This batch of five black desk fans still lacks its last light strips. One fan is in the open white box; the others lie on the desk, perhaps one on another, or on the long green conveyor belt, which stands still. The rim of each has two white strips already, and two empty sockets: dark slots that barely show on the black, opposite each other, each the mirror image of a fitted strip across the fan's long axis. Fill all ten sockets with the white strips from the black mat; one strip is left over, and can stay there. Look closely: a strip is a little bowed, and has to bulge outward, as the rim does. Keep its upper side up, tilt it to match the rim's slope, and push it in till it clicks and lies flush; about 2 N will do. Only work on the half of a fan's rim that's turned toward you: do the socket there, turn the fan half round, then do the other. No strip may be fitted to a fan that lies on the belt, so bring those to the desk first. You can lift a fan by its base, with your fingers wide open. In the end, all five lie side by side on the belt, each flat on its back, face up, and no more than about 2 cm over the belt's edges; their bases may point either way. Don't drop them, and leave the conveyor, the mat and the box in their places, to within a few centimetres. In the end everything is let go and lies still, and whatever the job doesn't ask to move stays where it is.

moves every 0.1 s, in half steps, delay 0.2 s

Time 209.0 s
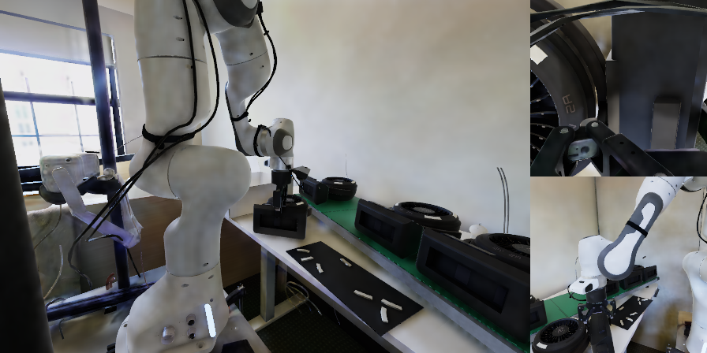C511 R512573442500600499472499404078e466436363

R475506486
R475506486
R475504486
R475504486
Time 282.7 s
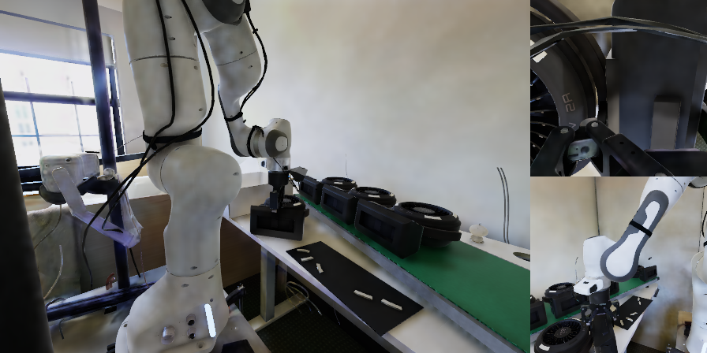C511 R509574441501600501472501404086e460436363

R499452498
R500428491
R514408472499504503500
R527396454501506502500
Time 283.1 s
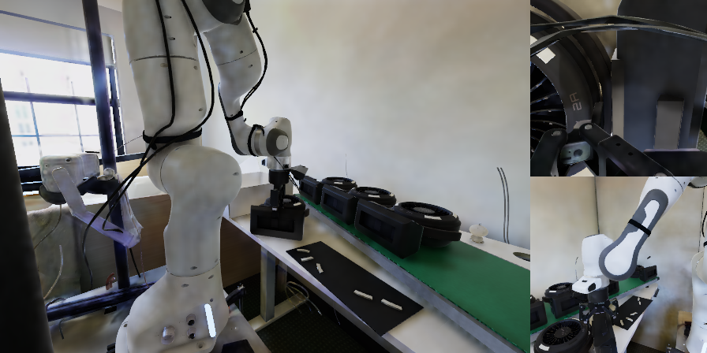C511 R510571442501600500472501404086e458436361

R550410419501510502460
R566430394502510504460
R579456372500510504460
R583478358500510504460
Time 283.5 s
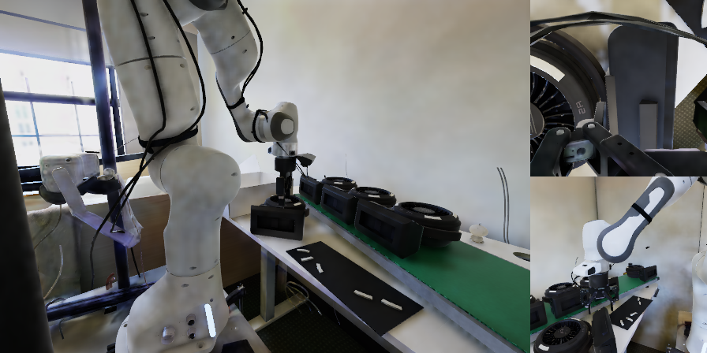C511 R519558435502600501465501406072e453435354

R582496352500510504460
R576506350500510504470
R571518353500510504481
R567524358502510504490
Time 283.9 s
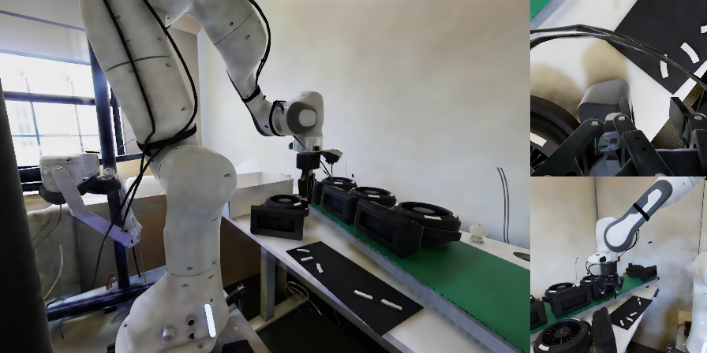C511 R536556414502600500456501410032e451435350

R564536361502510504500
R565546363504508503500
R562556362504508503500
R562560362502508504500
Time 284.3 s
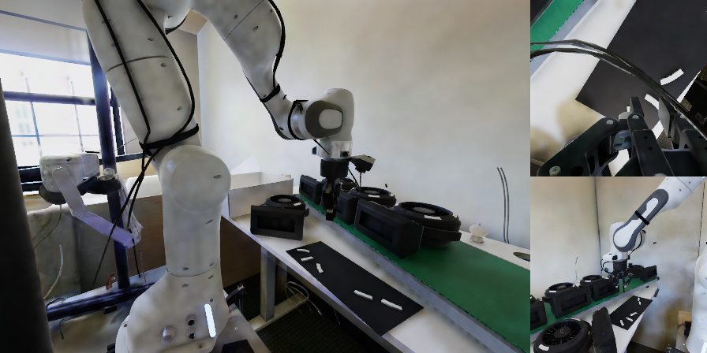C511 R549559392502600499448500415022e454435349

R560562361502510504500
R562562362502510504500
R560564375502510504500
R559566385502508504500
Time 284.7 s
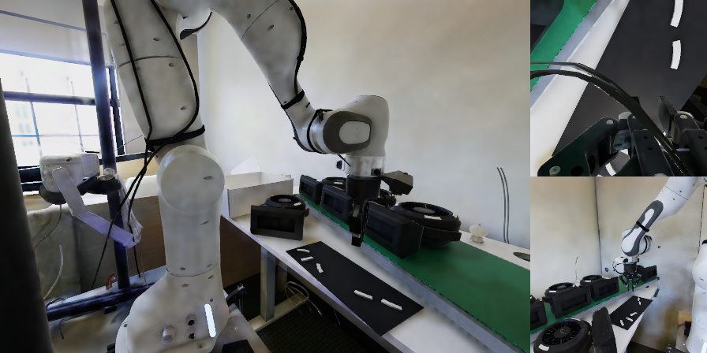C511 R559567369502600500441501419022e463435350

R545574415502504504500
R534578441503502505500
R522576473
R511570492
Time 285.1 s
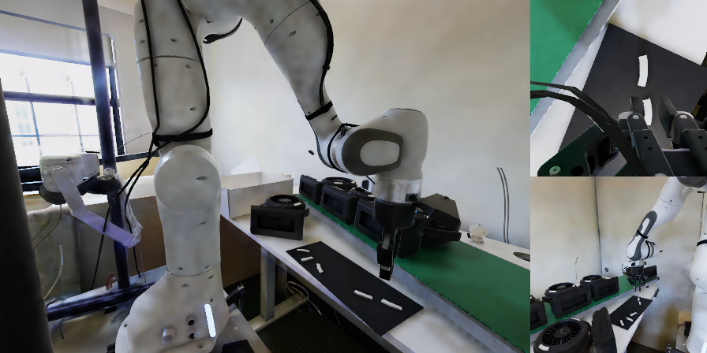C511 R566577353502600499436500423022e475437352

R505554502
R503538505505496502500
R502520508505496502500
R501508511504496500500
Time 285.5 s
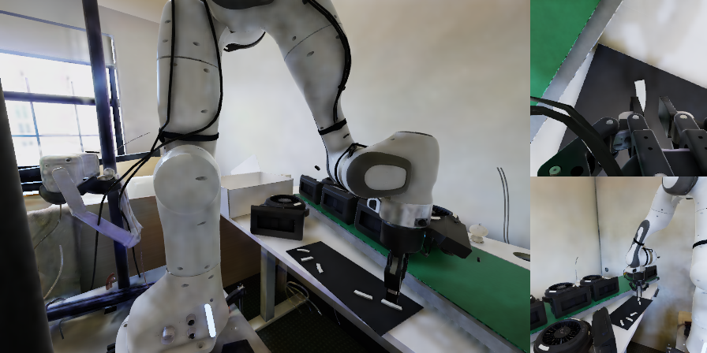C511 R568586350500600498435499424022e484439355

R499500512504496500500
R498498513504496500500
R496498514505496502500
R495498512505496502500
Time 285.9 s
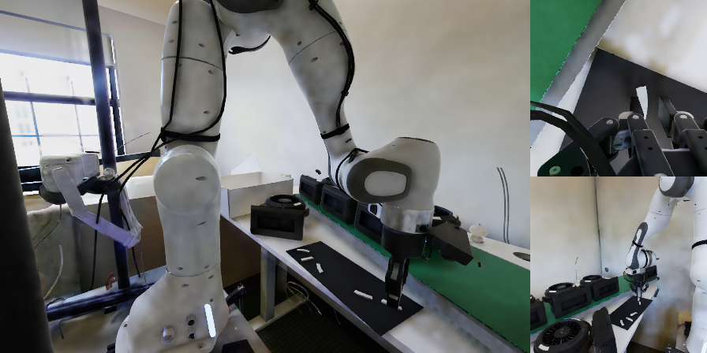C511 R568587350500600498435499424022e487440356

R495498512
R496498509
R496498505
R496498502
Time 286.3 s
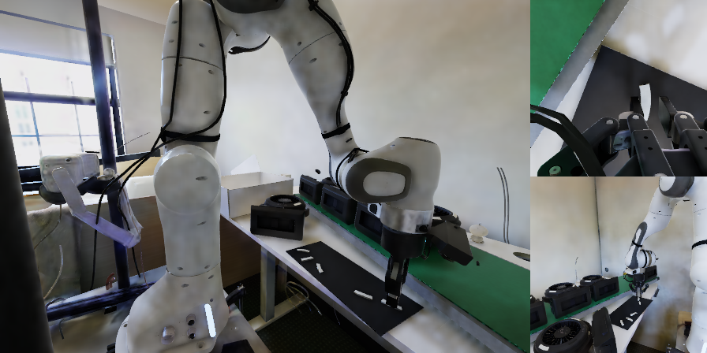C511 R569587352501600500437501423022e487440356

R495498498
R496498497
R498498496
hold
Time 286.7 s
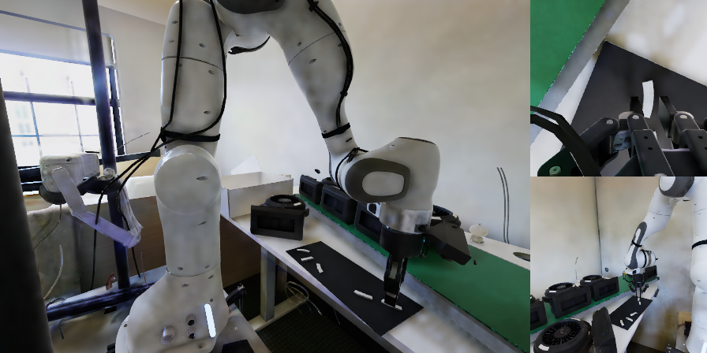C511 R568587352500600501437500422022e486440356

hold
hold
hold
R498502501
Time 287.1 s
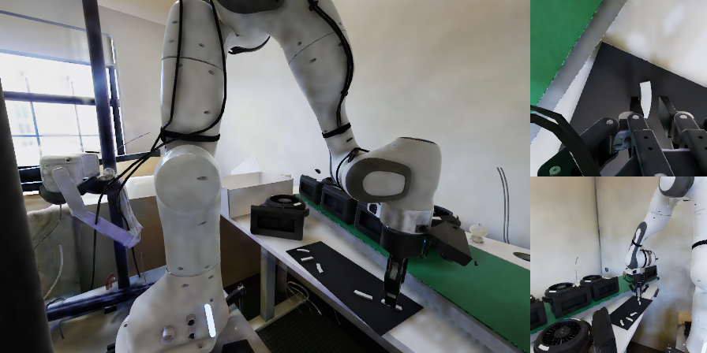C511 R568587352500600501437500422022e486440356

R500506500
R500510500499502498500
R499514498
R499516498
R499520498
R501520497
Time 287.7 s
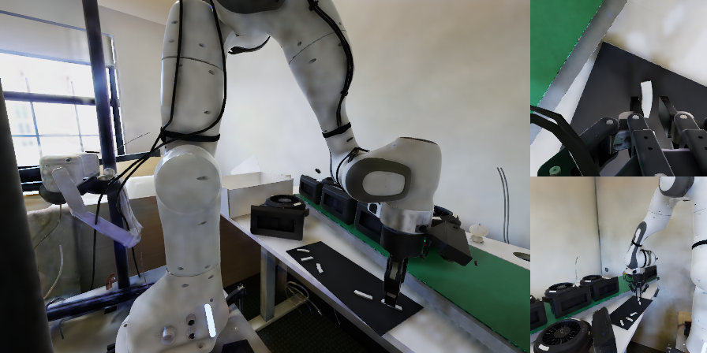C511 R568587352500600501437501423022e487440356

R501522497
R504518498
R504516498
R504514498
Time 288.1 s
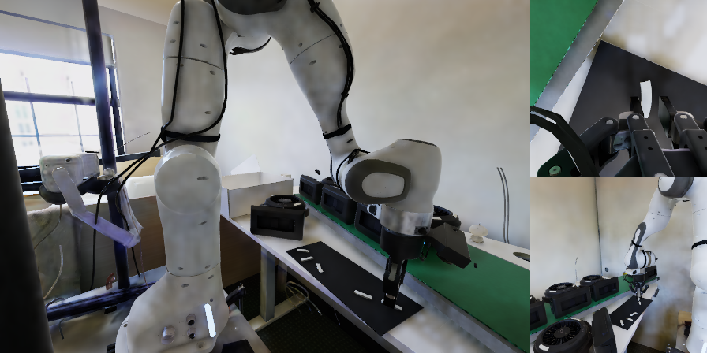C511 R567588352499600501436500423022e487440356

R505514497
R502512499
R500510500
R499506503
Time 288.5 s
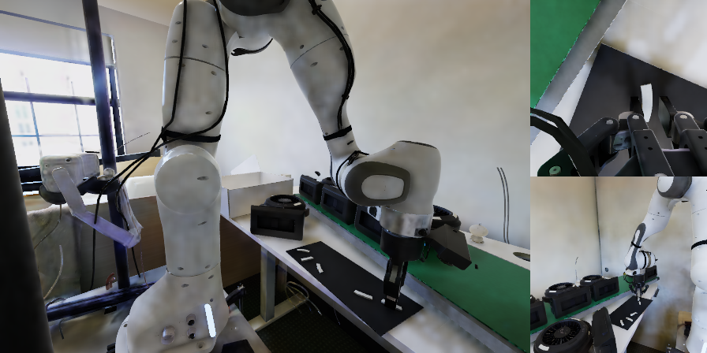C511 R568590351500600500436500423022e488441357

hold
hold
hold
R497498499
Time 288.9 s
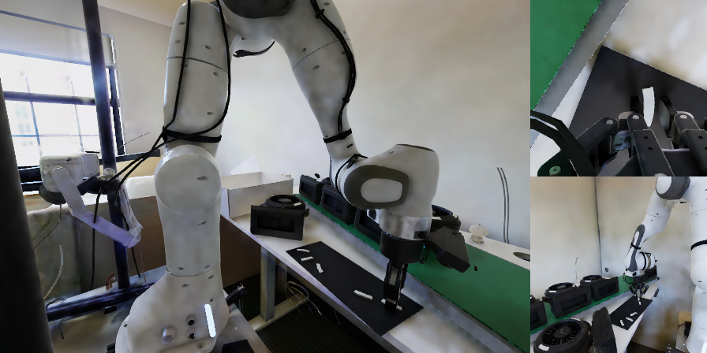C511 R568591352500600500436500423022e489441357

R497498499
R497498499
R497498499
R497498499
R497498499
R497498499
R497498499
R497498499
R497498499
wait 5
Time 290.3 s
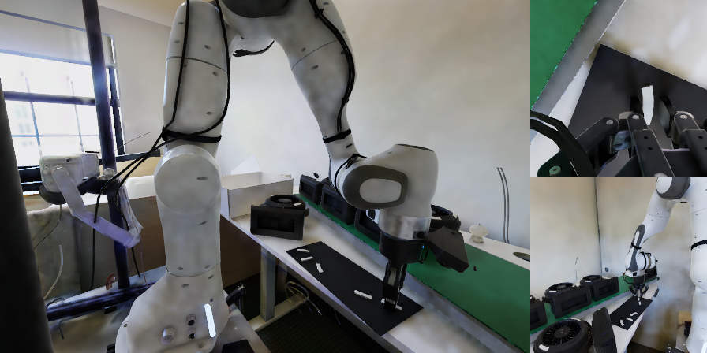C511 R568591351500600500436500423022e489441357

hold
R503498501500500500478
R500498500500500500478
R500498500500500500481
R500500500500500500489
R500500500500500500489
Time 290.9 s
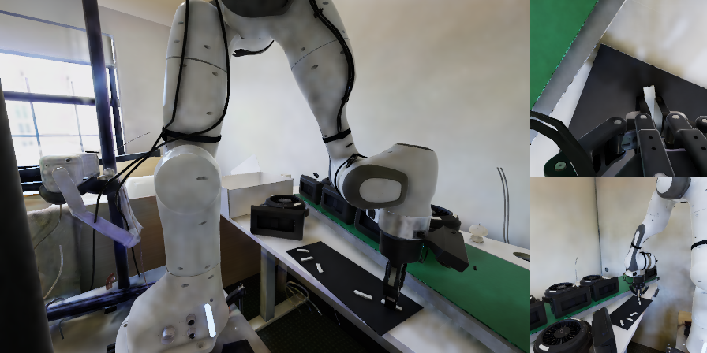C511 R568590352501600500436501423011e489441357

R500500500501500502489
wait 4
R500486500
R503472501
R503442505
R505416509497502499490
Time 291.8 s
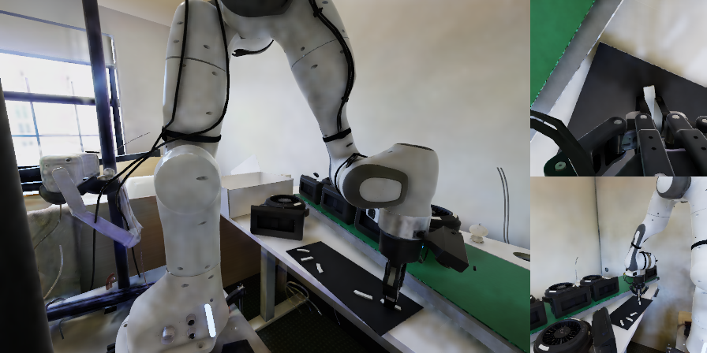C511 R567590352500600501436501423011e487440356

R505386518
R505364527496508497490
R504358546498510496490
R503362564498512496490
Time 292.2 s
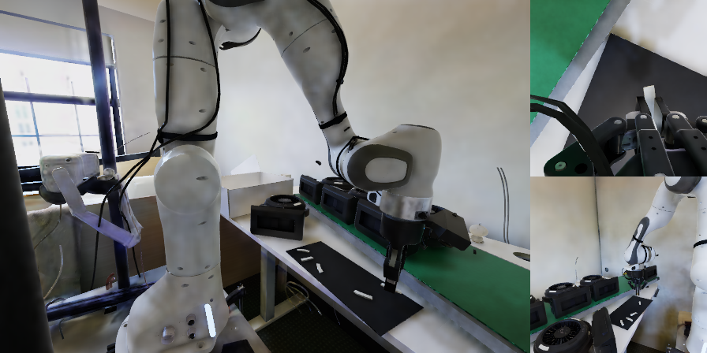C511 R568576355499600502436501423011e477438353

R499390591496514497490
R499418609496516497490
R496456629494518497490
R494482642495520496490
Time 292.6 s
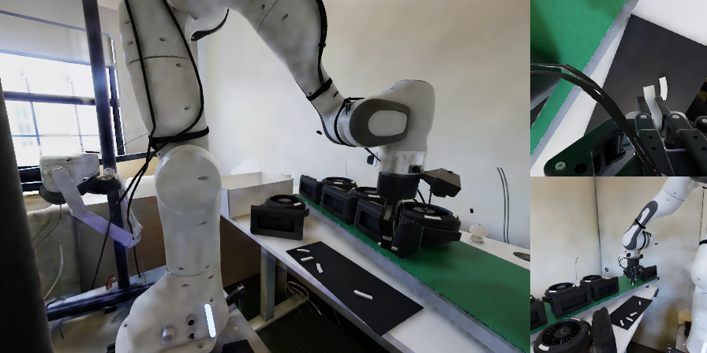C511 R568557367501600504433504426011e465435351

R487498650495522496490
R484504653497522495490
R479506656501522493490
R476508658502522492490
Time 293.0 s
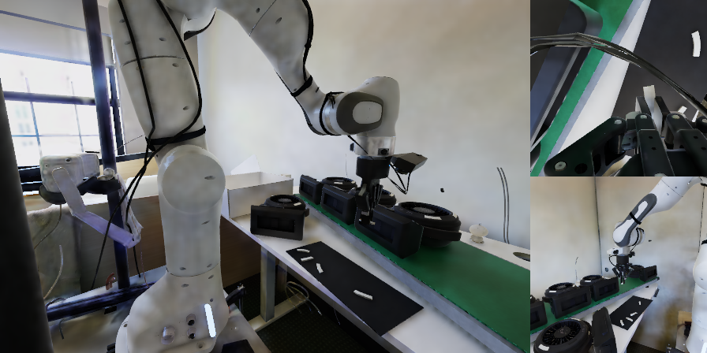C511 R564554389503600502427504432011e461435352

R467510658503522489490
R460512658505522488490
R449512654507522487490
R439512648507522487490
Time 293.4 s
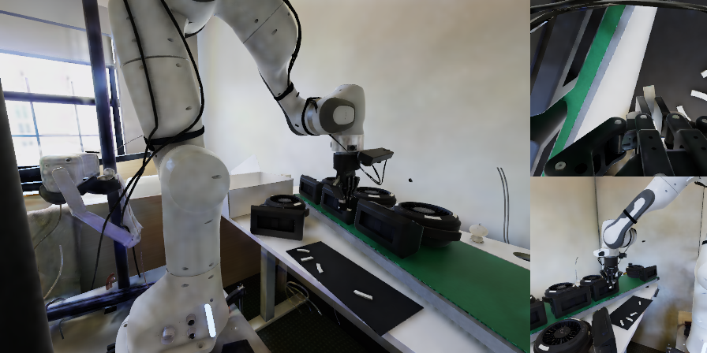C511 R557553412508600503422508438011e460435355

R426514642507522487490
R418514635508520485490
R409516626508520482490
R401516621508520482490
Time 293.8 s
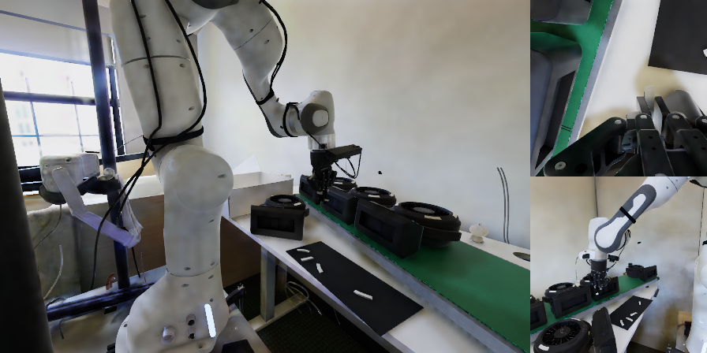C511 R545553433513599505417514445011e459435358

R389514611512520480490
R385512607514520479490
R377510597515522476490
R371508589518522474490
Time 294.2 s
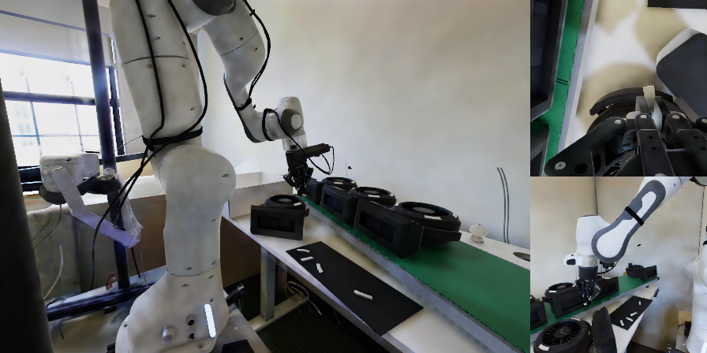C511 R528554451522597507415523453011e455436361

R374512579520522474490
R379516571520520474490
R407524554520516478490
R431532544517514482490
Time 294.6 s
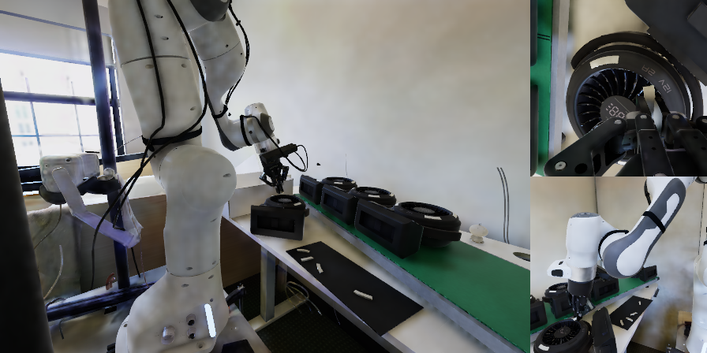C511 R508556463535593510414536463011e451436363

R464538530515510490490
R483542527512506496490
R493540524510504502490
R495536525509502504490
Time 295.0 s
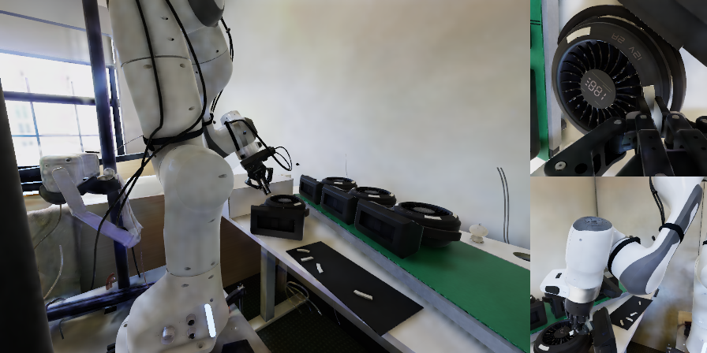C511 R500560466545589511417546469011e449436365

R492526527508500507490
R487516527508498507490
R486508530509498504490
R486504530509498504490
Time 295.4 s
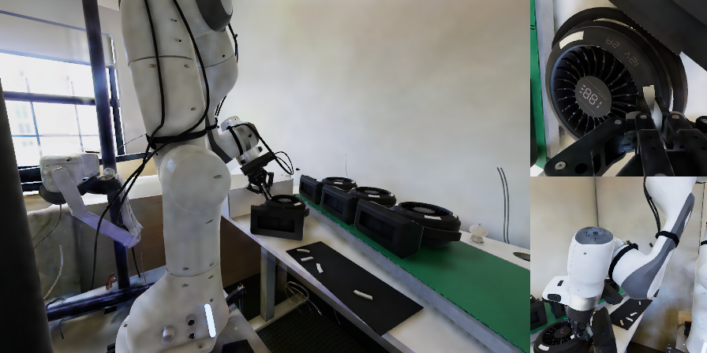C511 R501564466545589511416546471011e452437367

R488502529509498504490
R487502527509498504490
R489504522506500503490
R494504514
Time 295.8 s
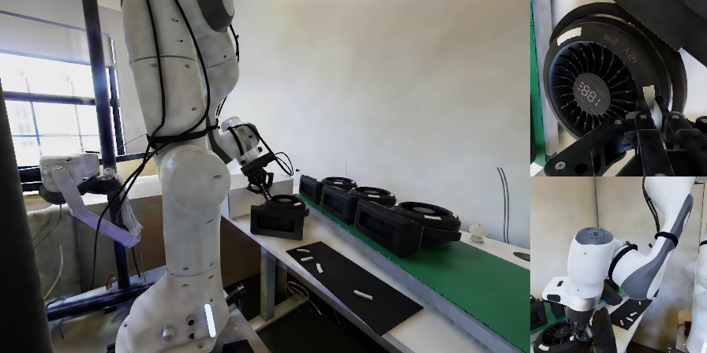C511 R500564467544589513416546471011e453437368

R496504509
R498502505
hold
hold
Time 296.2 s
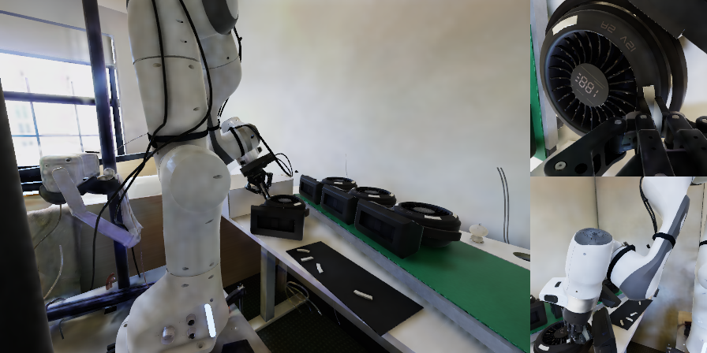C511 R500564469543589515415545472011e455437369

R501498497
R501498497
R503498496
R503498496
R501498497
R501498497
R501498497
R501498497
R501498497
R501498497
R501498497
R501498497
R501498497
R501498497
R500500496
R500500496
R500502496
R502504495498498501490
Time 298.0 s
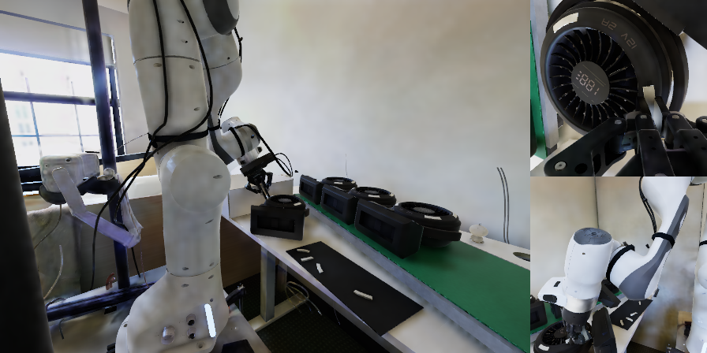C511 R500564470543589515415546472011e455437369

R503506494497496499490
R504504495
R505504497
R504504498
R504504500
R504504500
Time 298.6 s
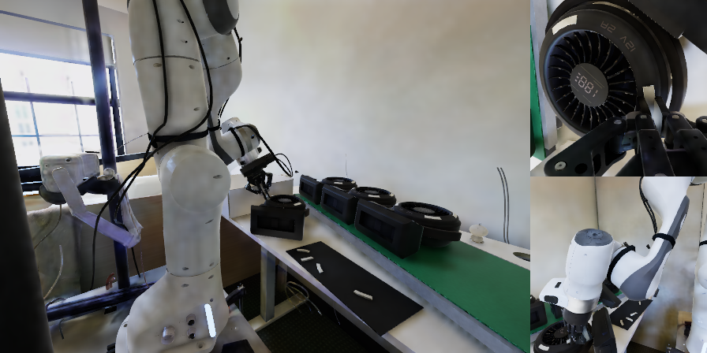C511 R500564469543589515416546471011e455437369

R504504500
R504504500
R503504501
R501504502
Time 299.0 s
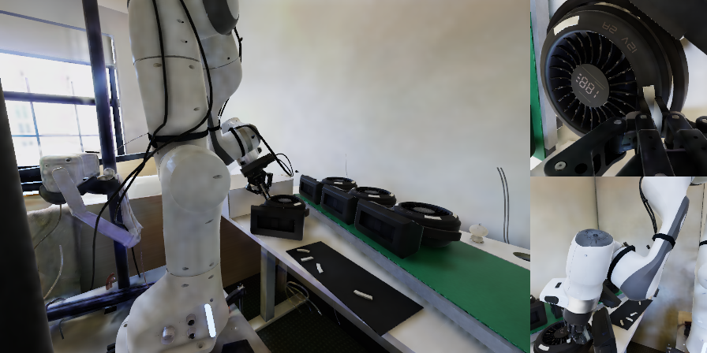C511 R500564469544589515416546471011e455437369

R499506503
R499506503
R499506503
R500506504
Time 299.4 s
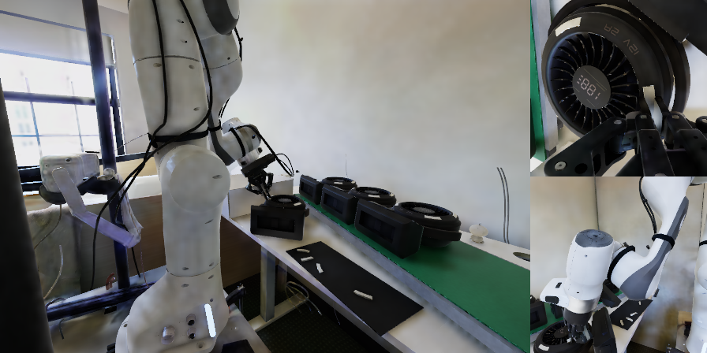C511 R501565469544589514417546470011e455437369

R500504504
R501506506
R501506506
R503508505
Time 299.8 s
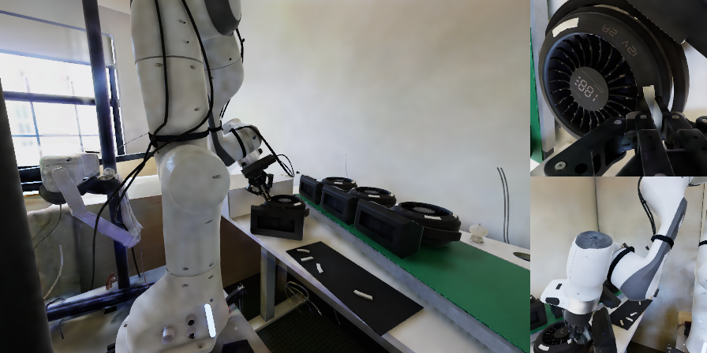C511 R501566468543589514416546469011e456437370

R506510503
R510512502
R511512499
R508512498
